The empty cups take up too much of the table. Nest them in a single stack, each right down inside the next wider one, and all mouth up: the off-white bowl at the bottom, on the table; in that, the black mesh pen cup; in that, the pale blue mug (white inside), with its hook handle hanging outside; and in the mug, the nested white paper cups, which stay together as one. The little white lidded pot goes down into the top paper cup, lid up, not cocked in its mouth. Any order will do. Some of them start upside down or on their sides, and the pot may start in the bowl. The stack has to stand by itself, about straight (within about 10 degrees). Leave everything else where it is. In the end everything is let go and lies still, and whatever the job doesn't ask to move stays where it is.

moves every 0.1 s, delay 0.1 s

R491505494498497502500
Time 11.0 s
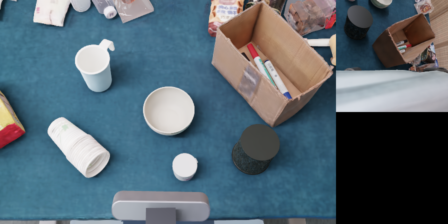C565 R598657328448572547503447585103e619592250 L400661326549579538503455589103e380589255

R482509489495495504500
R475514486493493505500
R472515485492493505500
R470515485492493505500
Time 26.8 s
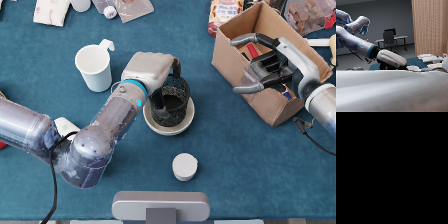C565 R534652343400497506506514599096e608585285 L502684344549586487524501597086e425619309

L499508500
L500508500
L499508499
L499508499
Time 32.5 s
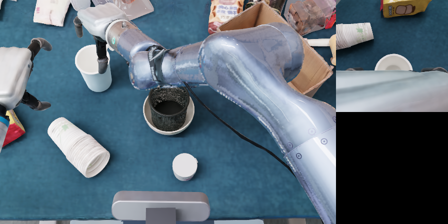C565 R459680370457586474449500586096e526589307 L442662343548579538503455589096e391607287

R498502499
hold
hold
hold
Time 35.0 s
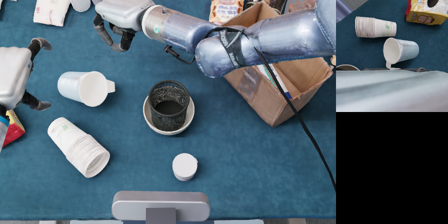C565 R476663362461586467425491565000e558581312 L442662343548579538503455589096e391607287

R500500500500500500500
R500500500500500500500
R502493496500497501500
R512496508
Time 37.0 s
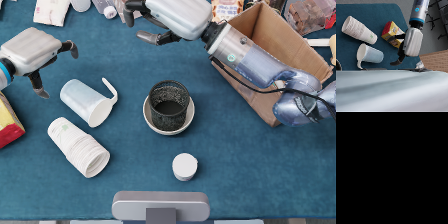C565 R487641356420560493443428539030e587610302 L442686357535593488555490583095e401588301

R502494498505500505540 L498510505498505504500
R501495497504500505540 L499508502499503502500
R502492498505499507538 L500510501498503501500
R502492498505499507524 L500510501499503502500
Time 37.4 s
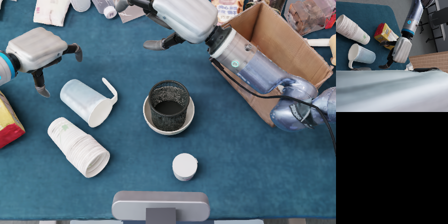C565 R488638356415553496449420533087e586615301 L442690359531594483560495580095e404589304

R501493498505499506510 L500509501499502502500
R500494498504499505500 L500508501
R497496498504499505500 L499504501
R494496498504499506500 L499502500
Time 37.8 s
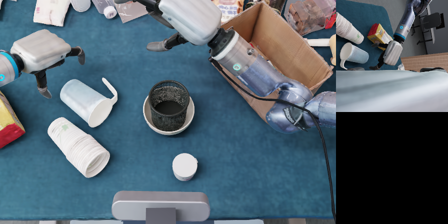C565 R488636355411546498455415527094e583619301 L442692359529594482562496579095e405591305

R494497497503499505500
R497497498502500502500
R499498500
hold
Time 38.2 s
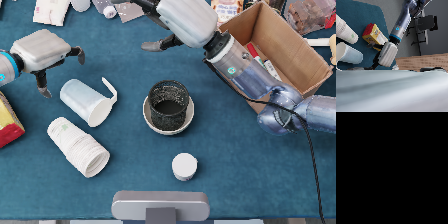C565 R486636354410543499458413525094e580622301 L442692360529594482562496579095e405592305

hold
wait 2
L501508498500501500500
L502517497500502501500
L504523495
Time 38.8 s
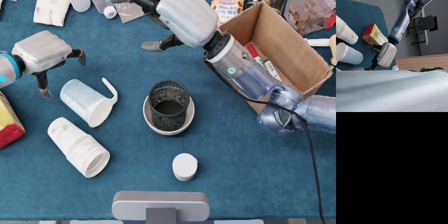C565 R486636354410543499458413525094e580622301 L443696359528594481563497578095e405595305

L505524496
L505522497
L504519498
L502511499
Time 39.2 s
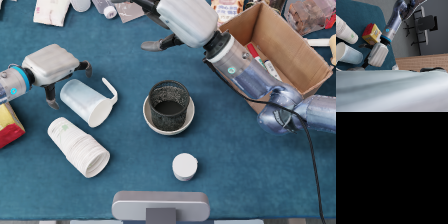C565 R486636354410543499458413525094e580622301 L445705357527594481563497577095e406602305

L501503500
L499499502500499500460
L499499501500499500460
L500499501500500499460
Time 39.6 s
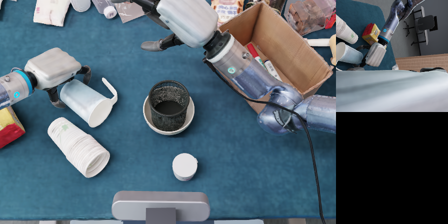C565 R486636354410543499458413525094e580622301 L444706357527594481563498578064e407604305

L501499501500500499460
L500500501500500500460
L500500500500500500460
L501489500500499500490
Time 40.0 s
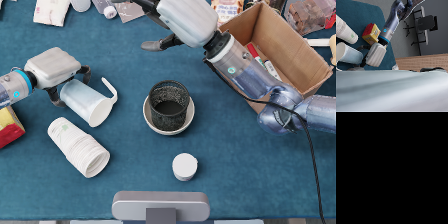C565 R486636354410543499458413525094e580622301 L445706357527594481563497577064e406602305

L502478500499498499490
L507462501496493496490
L511452500492488495490
L514449499491486494490
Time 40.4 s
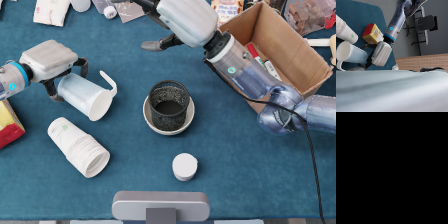C565 R486636354410543499458413525094e580622301 L446695357532592479557500582064e405592305

L514450498491486494490
L513453497490485494490
L514453498490485494490
L514453497490486493490
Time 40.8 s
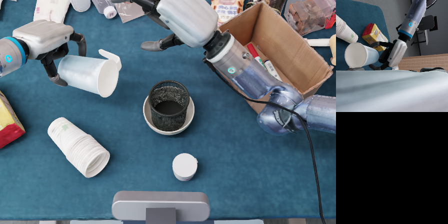C565 R486636354410543499458413525094e580622301 L452672356546585474535509593064e408568300

L514453498491486493490
L513454498491486495490
L514455498491486495490
L510465498493489495490
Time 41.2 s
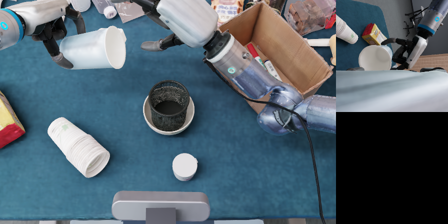C565 R486636354410543499458413525094e580622301 L457653355559577474516520597064e414552292

L507475498495492496490
L503488498497496499490
L502496500
hold
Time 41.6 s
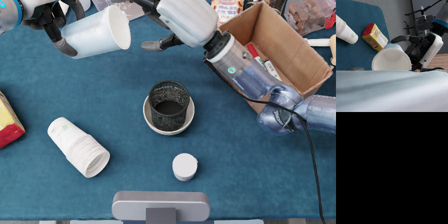C565 R486636354410543499458413525094e580622301 L459647354563574475510524597064e418545287

hold
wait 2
R494504499498500501500
R490506499496500502500
R488507498496500502500
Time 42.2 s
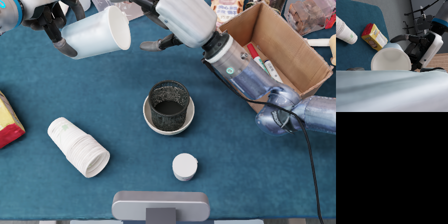C565 R484637354409542498459413527094e578623301 L459647354563574475510524597064e418545287

R491505499
R492504499
R492503499
R492503499
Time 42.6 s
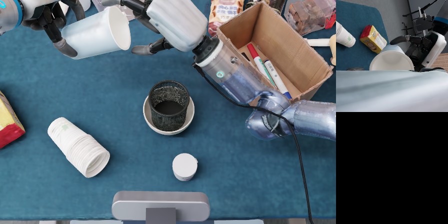C565 R481638354409541498460413528094e575625301 L459647354563574475510524597064e418545287

R493504499
R494503499
R496501499499500500460
R498501499499500500460
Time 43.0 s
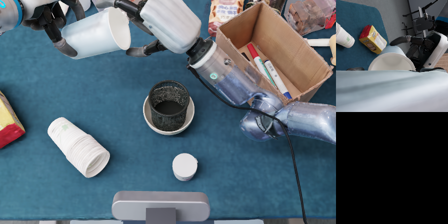C565 R479639354409541498460413529076e574626301 L459647354563574475510524597064e418545287

R499500499500500500460
R499500499500500501460
R499500499500500501460
R499500499500499500460
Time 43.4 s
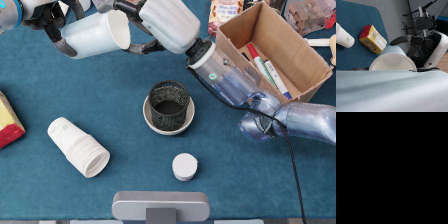C565 R479640354409541498460413529074e574626301 L459647354563574475510524597064e418545287

hold
hold
hold
hold
L500500500500500500533
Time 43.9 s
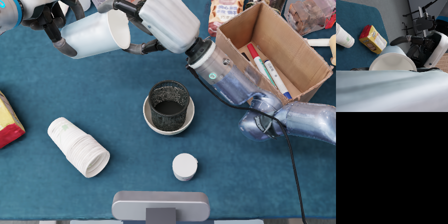C565 R479639354409541498460413529074e573626301 L459647355563574475510524597064e418545287

L500500500500500500533
L500500500500500500521
L500500500500500500506
hold
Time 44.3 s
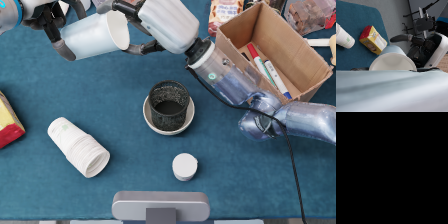C565 R478639354409541497460413528074e574626301 L459647355563574475510524597084e418545287

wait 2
R510497500500500499490 L493503500
R519494500500499497490 L488505500
R521499499503497490490 L478503500
R518506496505494484490 L473500500
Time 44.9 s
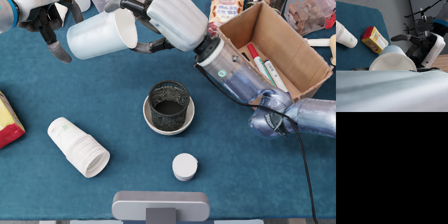C565 R484638353412546496454415526074e579620302 L455648354563573475511524597084e414546286

R515509495506492482490 L479493500
R512509495506492482490 L490487500
R510509494506492483490 L497490501
R510509494506492482490 L497498501
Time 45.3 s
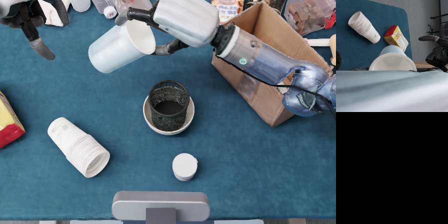C565 R490642351427567491432428513074e584607304 L450645354563574475511523597084e409547282

R510510494506492482490 L498501500
R509509495506492482490
R509510495506492482490
R510509494507492482490
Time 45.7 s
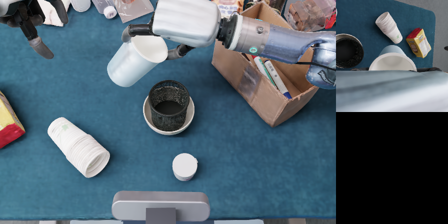C565 R493646349445583489417445501074e585596306 L450645354563574475510524597084e409547281

R510510494507492482490
R510510495506492482490
R510510495506492482490
R509510495506492483490
